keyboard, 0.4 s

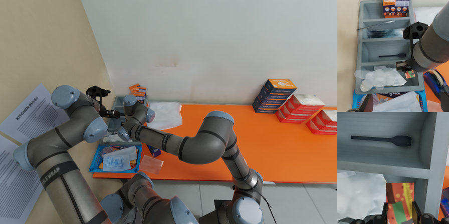R -256 845 558, -14 99 -1, 98 14 10, 35. L -305 567 460, 4 89 46, 100 -2 -4, 88. Camera 975, 0 75 66, 100 0 0

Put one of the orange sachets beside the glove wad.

R> a1 f11 s3 q2 l1 x35
